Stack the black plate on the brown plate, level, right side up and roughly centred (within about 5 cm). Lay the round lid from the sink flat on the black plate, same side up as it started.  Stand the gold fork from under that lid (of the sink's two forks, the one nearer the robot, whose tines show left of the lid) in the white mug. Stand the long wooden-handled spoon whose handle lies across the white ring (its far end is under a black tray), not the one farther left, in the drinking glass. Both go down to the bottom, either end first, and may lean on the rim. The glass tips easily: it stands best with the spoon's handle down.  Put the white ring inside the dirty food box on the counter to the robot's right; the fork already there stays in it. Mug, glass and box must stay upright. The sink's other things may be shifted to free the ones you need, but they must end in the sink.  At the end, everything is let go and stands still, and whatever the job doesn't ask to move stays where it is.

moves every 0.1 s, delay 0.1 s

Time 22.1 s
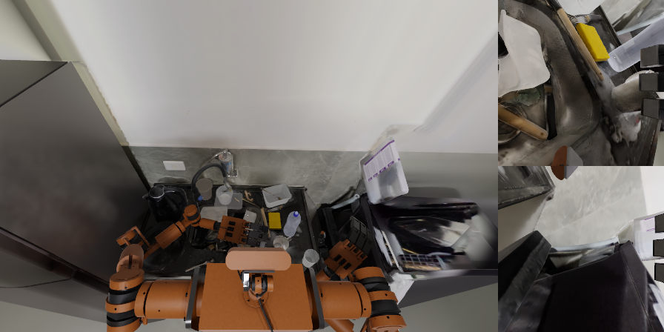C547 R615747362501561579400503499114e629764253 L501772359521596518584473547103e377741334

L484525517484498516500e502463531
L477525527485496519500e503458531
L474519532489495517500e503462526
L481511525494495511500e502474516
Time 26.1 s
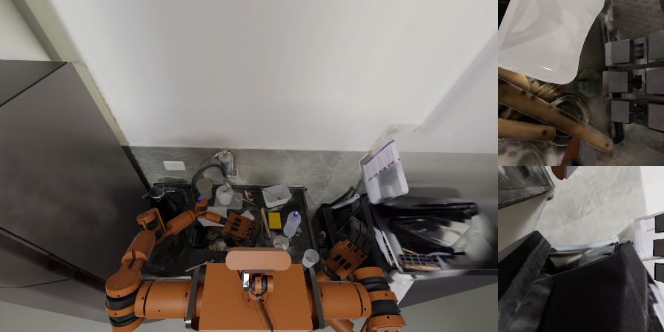C547 R615747362501561579400503499114e629764253 L493800371487599504587510548048e392730348

L494509498504493501500
L493512497503494502500
L496513498502496501500
L498514499
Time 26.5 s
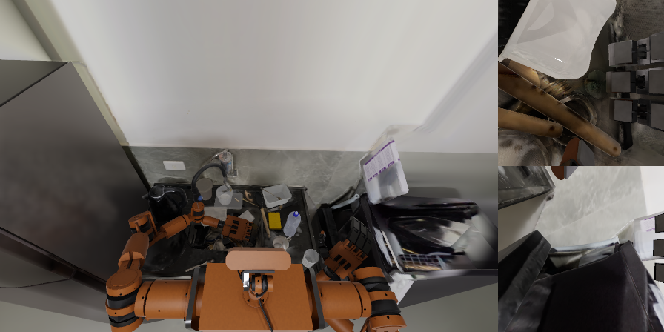C547 R615747362501561579400503499114e629764253 L491804370485598509582507556050e384732344

L499512499
L500509499
L501506499500500500491
L500506500500500500491
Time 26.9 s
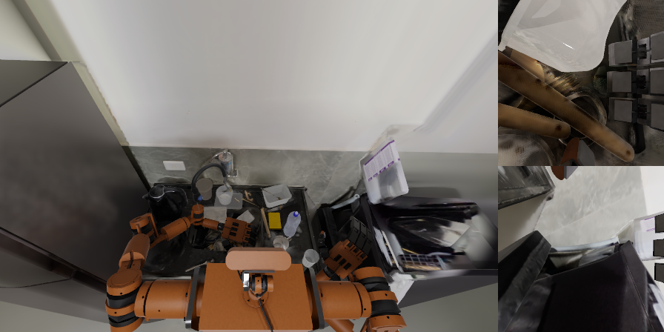C547 R615747362501561579400503499114e629764253 L491808370485598509582508557044e385733343

L500505500500500500495
L500505500500500500492
L500504500500500500495
L500503500500500500492
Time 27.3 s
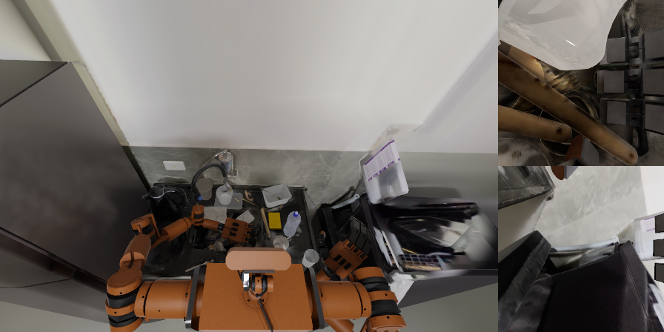C547 R615747362501561579400503499114e629764253 L491809370485599508582507557029e386734343

L500502500500500500487
L500502500500500500486
hold
hold
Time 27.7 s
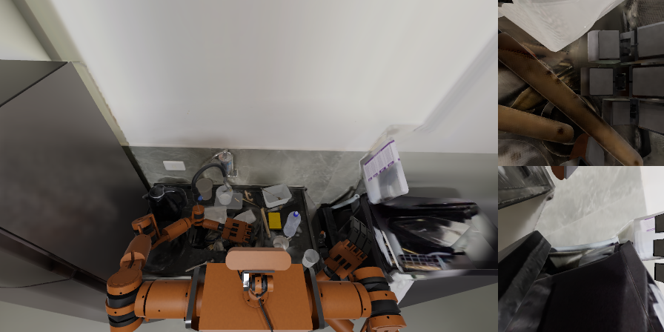C547 R615747362501561579400503499114e629764253 L491810370485599508582508557010e386735343

hold
hold
hold
hold
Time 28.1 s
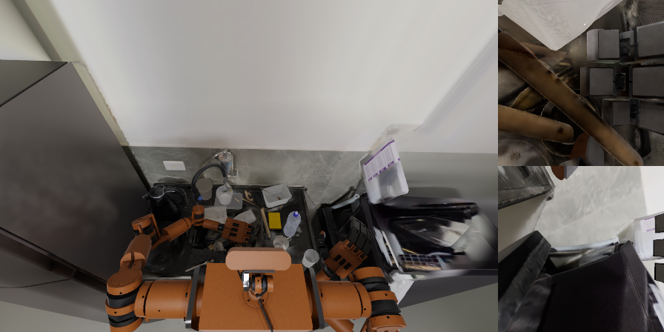C547 R615747362501561579400503499114e629764253 L491810370485599508582508557010e386735343

L500497501499499500500
L501494501497497500500
L502490502495496499500
L502488502493496499500
L503486502492495499500
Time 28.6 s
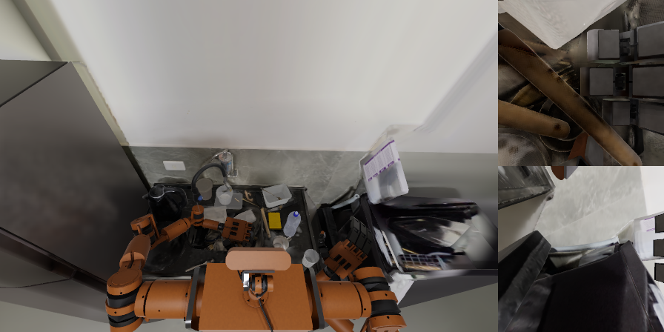C547 R615747362501561579400503499114e629764253 L492807370485599500580512559010e385734343

L504484501491494499500
L505483501490495500500
L506482500490496500500
L507480499490497500500
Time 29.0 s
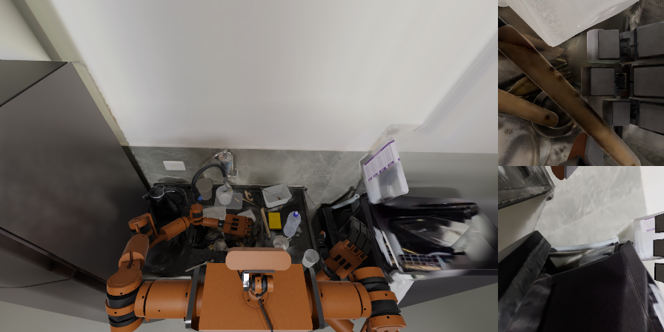C547 R615747362501561579400503499114e629764253 L494800370486598484575521563010e384732344

L508479498489498500500
L509480497489498499500
L510480495489499499500
L510481491491499498500
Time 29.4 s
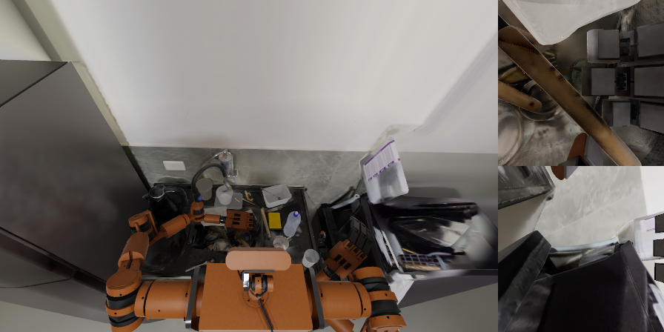C547 R615747362501561579400503499114e629764253 L497792369487595470573529561010e384730345

L511482488492499497500
L511485482493500497500
L511487479495500496500
L510489477497501496500
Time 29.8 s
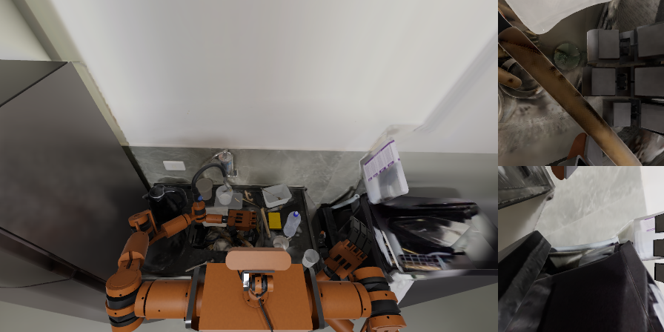C547 R615747362501561579400503499114e629764253 L502784362492591460575532558010e383730345

L509490475498501496500
L507490472501502496500
L504491470504503497500
L501490467508504498500
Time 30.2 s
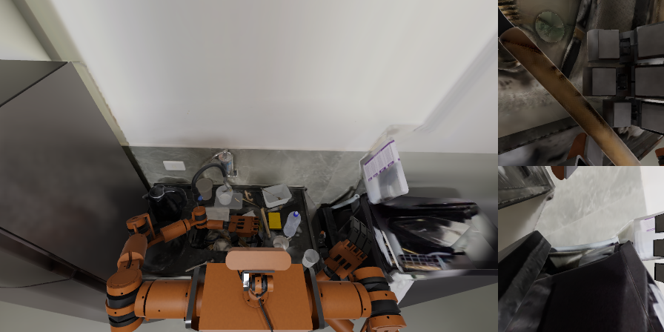C547 R615747362501561579400503499114e629764253 L505780350496592462578527556010e379732342

L499490466511505499500
L498491465513506500500
L497492465514506501500
L497493466512506501500
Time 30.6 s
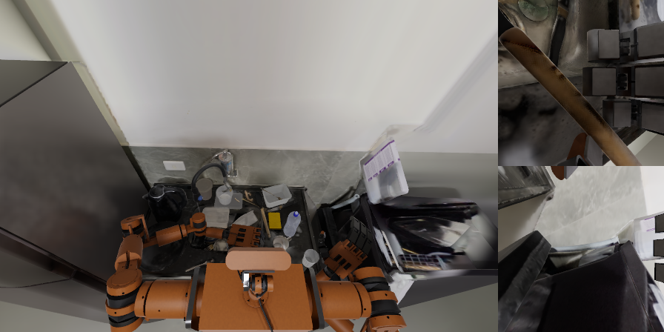C547 R615747362501561579400503499114e629764253 L505777337495597477582517554010e374730341

L497495467511506500500
L497498467509506499500
L497499467507506499500
L497501471506505499500
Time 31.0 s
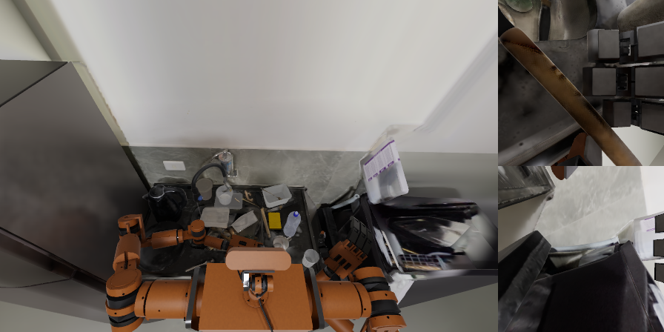C547 R615747362501561579400503499114e629764253 L504775321494600494588508547010e371728341

L498502474505505499500
L498502480503504499500
L498502483502503499500
L499501491
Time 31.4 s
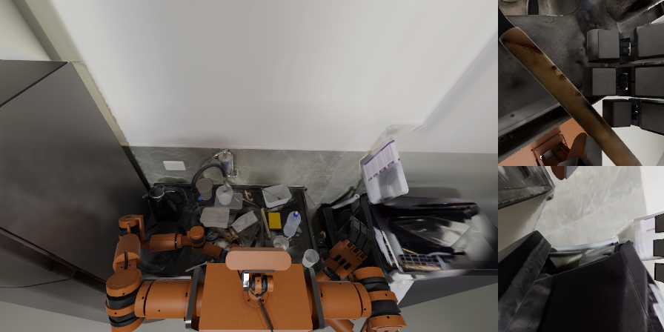C547 R615747362501561579400503499114e629764253 L503775313495600500590504543010e370728340

L500500497
hold
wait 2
L500503500
L500505501
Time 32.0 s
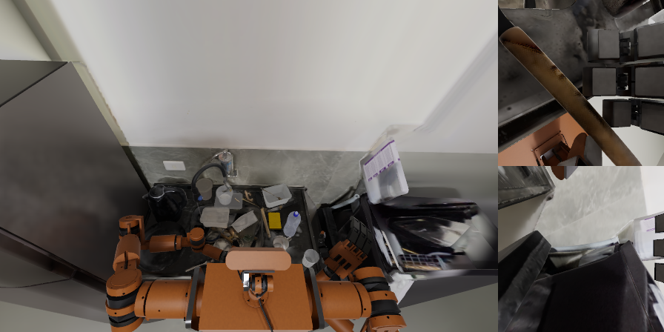C547 R615747362501561579400503499114e629764253 L503776312495600500590504543010e370728340

L500506500499500501508
L500505500499500500508
L501503500500500500515
L500501499500500500517
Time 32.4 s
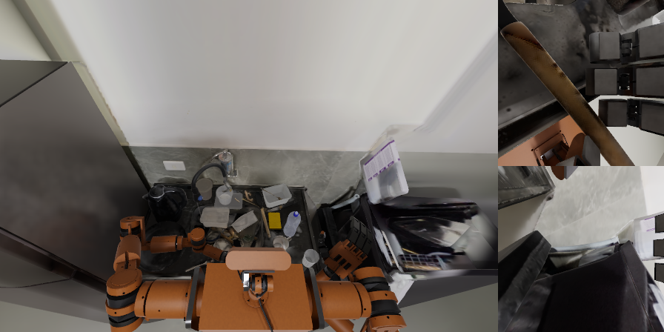C547 R615747362501561579400503499114e629764253 L503778312495600500590505542021e371729339

L500499499
L500498500
L499496500500500500506
L498495500500500500506
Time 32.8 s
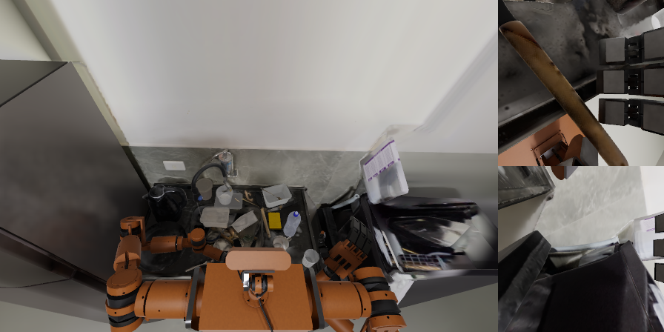C547 R615747362501561579400503499114e629764253 L503777311495600500591504542037e370729340

L496495504500500500508
L494495509500500500510e496489505
L493496522e498488507
L492498532500501500500
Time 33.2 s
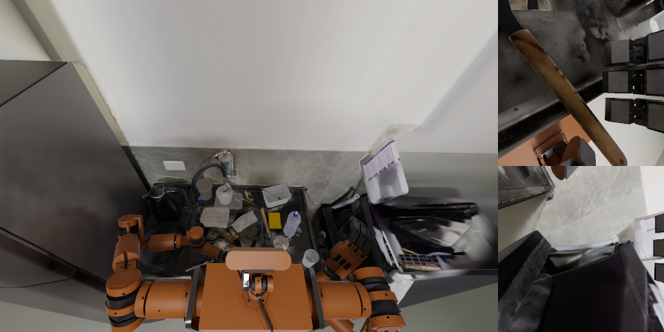C547 R615747362501561579400503499114e629764253 L500776315495600499591505542044e369726341

L491501539
L491501543500501500500
L491502541
L492502536500501500500
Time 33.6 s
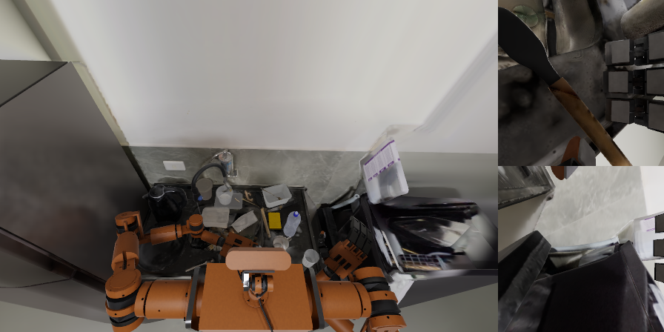C547 R615747362501561579400503499114e629764253 L496777333494600499591505541044e370723343

L494502524
L496502514
L498501506e501506498
Le501506497
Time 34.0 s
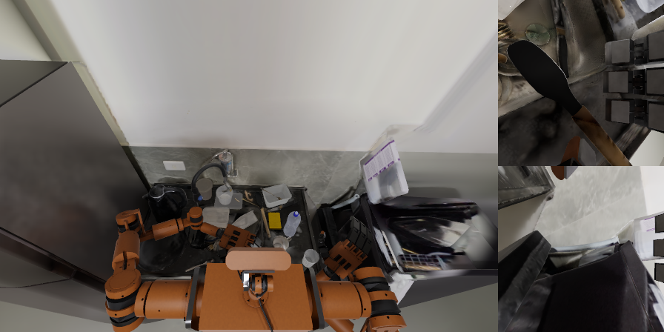C547 R615747362501561579400503499114e629764253 L495777341494600500591505541044e372723344

hold
hold
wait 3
L498502503500501500500
L497504505
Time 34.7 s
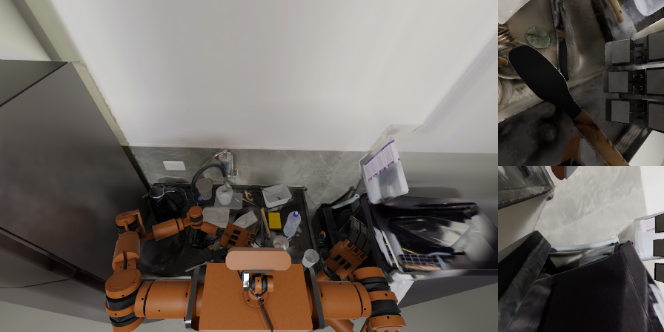C547 R615747362501561579400503499114e629764253 L494777341495600500592505540044e372724344

L497506505501501500500
L497508504
L499508502500501500495
L501507501500501500495
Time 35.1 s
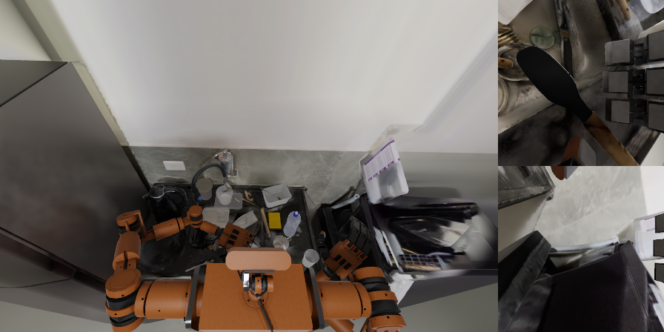C547 R615747362501561579400503499114e629764253 L493780342494600500592505539036e373725344

L502505501500500500496
L502504500500500500494
L502503501500500500486
L502502501500500500484
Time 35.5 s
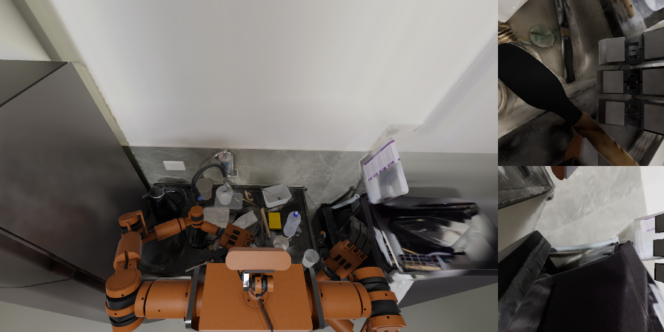C547 R615747362501561579400503499114e629764253 L494782343494600500592505538014e374726343

Le501506497
L501501500e500506497
hold
L500501500
